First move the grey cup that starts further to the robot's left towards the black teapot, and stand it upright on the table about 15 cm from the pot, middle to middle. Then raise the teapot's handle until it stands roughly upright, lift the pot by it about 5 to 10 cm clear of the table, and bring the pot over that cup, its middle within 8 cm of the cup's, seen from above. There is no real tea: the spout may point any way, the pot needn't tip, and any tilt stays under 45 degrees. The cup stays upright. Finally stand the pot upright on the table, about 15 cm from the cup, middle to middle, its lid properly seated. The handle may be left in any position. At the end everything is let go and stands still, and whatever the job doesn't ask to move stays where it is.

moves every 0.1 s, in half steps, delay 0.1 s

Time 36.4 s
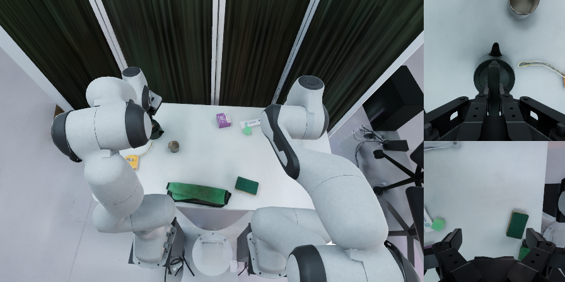C561 R571710363501600499494499400085e564624246 L426755418501600500466500406010e437623324

L501502494
L501502494
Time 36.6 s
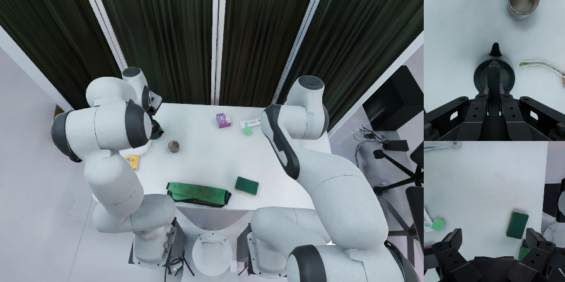C561 R571710363501600499494499400085e564624246 L426755418500600500466500406010e438623324

L501502494
L501502494
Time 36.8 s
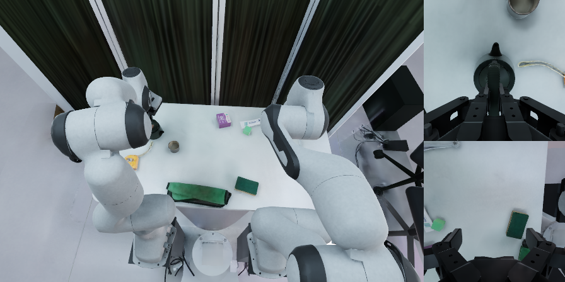C561 R571710363501600499494499400085e564624246 L426755417500600500466500406010e438623323

L500502496
L500502496
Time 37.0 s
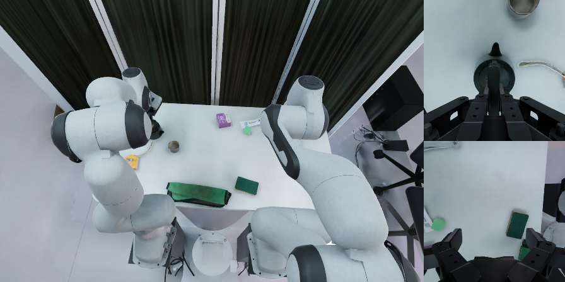C561 R571710363501600499494499400085e564624246 L426755417500600500466500406010e438623323

L500502496
L500502496498500499530
L500502496498500499530
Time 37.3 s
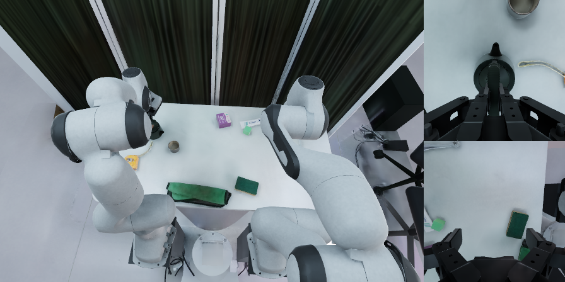C561 R571710363501600499494499400085e564624246 L426755417500600500466500406011e438623323

L502502496500500500529
L501498503500500500520
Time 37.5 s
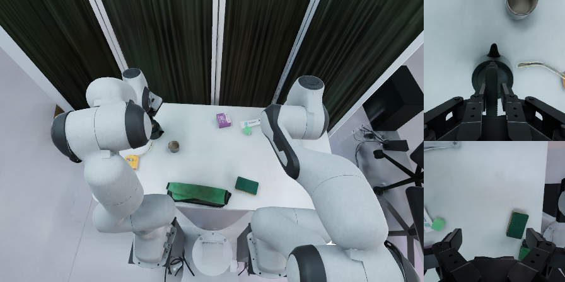C561 R571710363501600499494499400085e564624246 L426756416500600499466500406024e438623323

L499494506502500501512
L500494509
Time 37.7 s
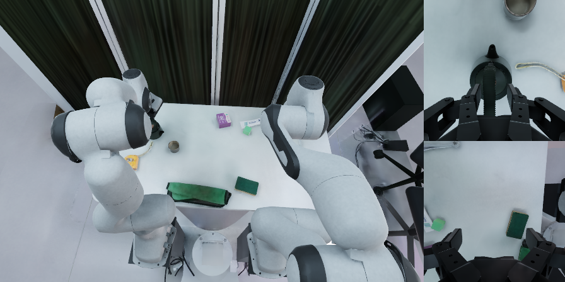C561 R571710363501600499494499400085e564624246 L426756416500600499466499406038e438623323

L501494507
L501496507
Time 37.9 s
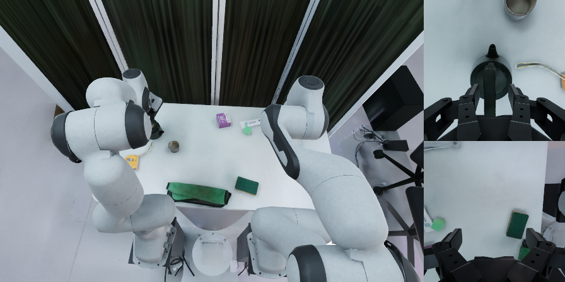C561 R571710363501600499494499400085e564624246 L426756416500600500465500406040e438622323

L499498506
L500500504
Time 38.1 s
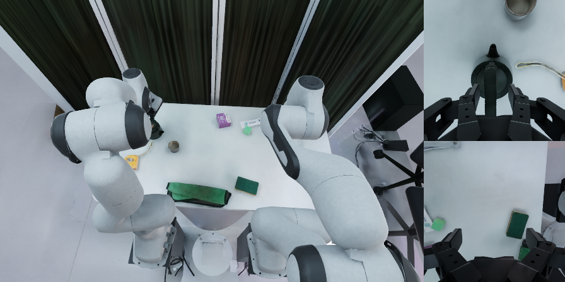C561 R571710363501600499494499400085e564624246 L426755416500600500465500406040e438622323

L500500504
L500500504
hold
L501478503
L501458503
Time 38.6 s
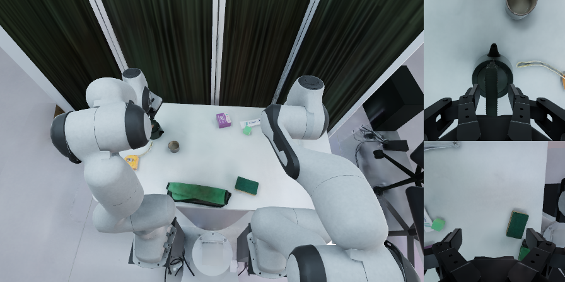C561 R571710363501600499494499400085e564624246 L426755417500600500465500406040e438622323

L500424500
L501398494
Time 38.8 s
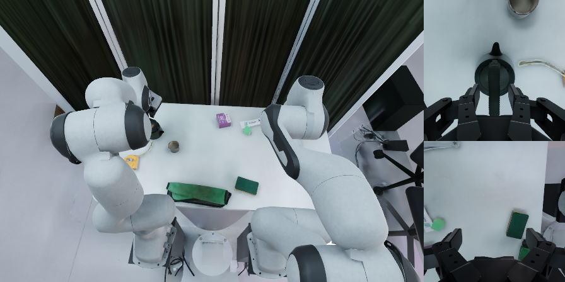C561 R571710363501600499494499400085e564624246 L426753418500600501465501406040e438622322

L503392490
L502398487
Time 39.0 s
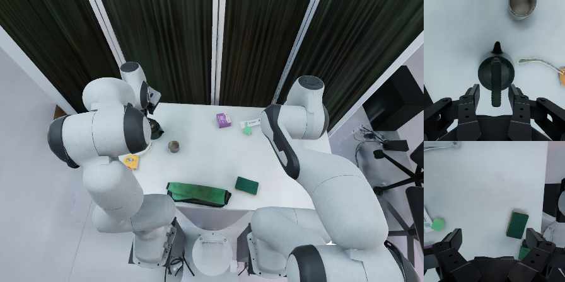C561 R571710363501600499494499400085e564624246 L426746418500600502465501406040e438620318

L503434486
L503466486
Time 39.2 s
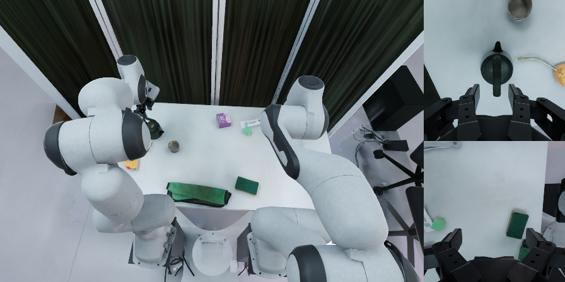C561 R571710363501600499494499400085e564624246 L426736419500600502465502406040e439619313

L503492486494498499500
L502504487494498499500
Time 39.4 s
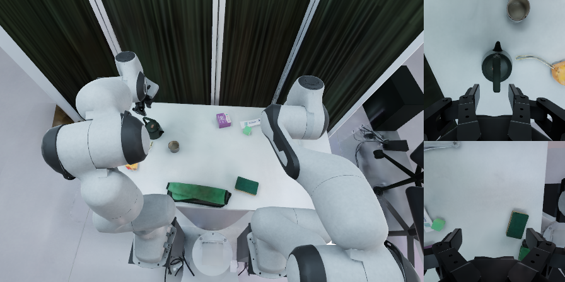C561 R571710363501600499494499400085e564624246 L426735418500600503465502406040e439618311

L502506487494498499500
L501504489494498499500
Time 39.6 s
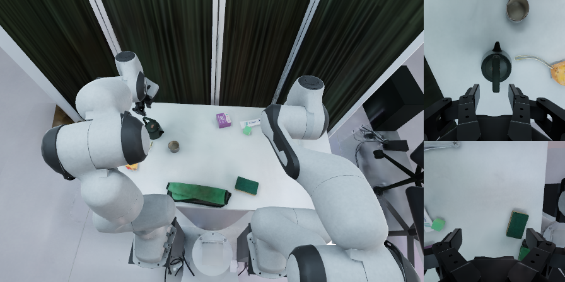C561 R571710363501600499494499400085e564624246 L426735418500600502465502406040e439618311

L502504492
L502502496
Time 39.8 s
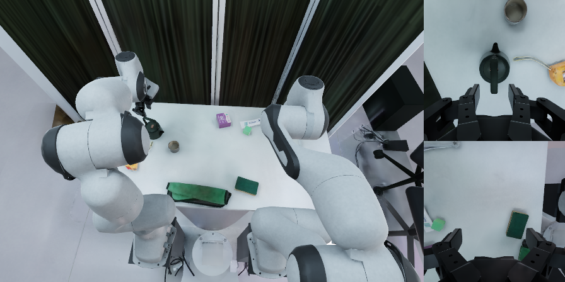C561 R571710363501600499494499400085e564624246 L426735417500600500466500406040e439618311

hold
hold
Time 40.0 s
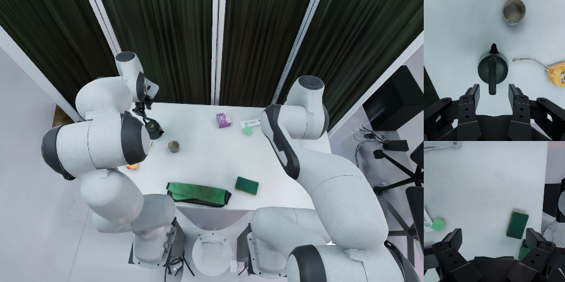C561 R571710363501600499494499400085e564624246 L426735416500600500466500406040e439618311

hold
hold
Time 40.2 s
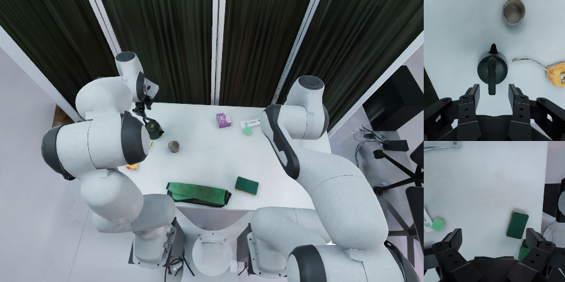C561 R571710363501600499494499400085e564624246 L426735416500600500466500406040e439618311

hold
hold
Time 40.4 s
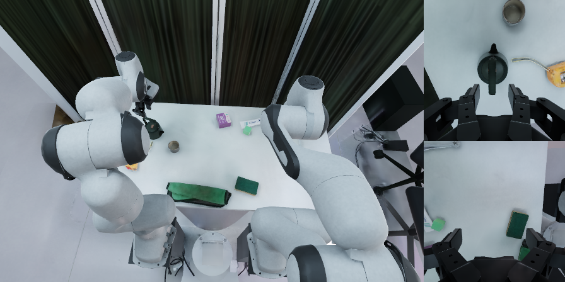C561 R571710363501600499494499400085e564624246 L426735417500600500466500406040e439618311

hold
hold
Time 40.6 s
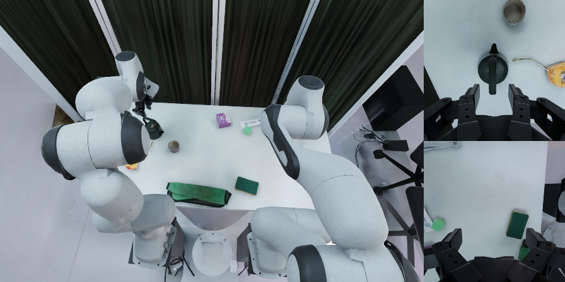C561 R571710363501600499494499400085e564624246 L426735417500600500466500406040e439618311

hold
hold
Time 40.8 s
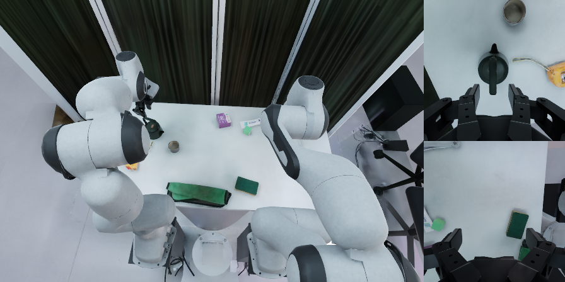C561 R571710363501600499494499400085e564624246 L426735417500600500466500406040e439618311

hold
hold
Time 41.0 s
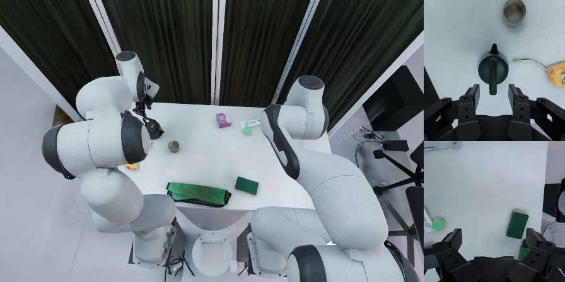C561 R571710363501600499494499400085e564624246 L426735417500600500466500406040e439618312

hold
hold
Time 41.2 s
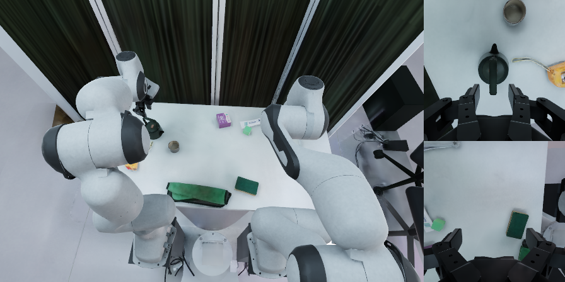C561 R571710363501600499494499400085e564624246 L426735417500600500466500406040e439618312

done
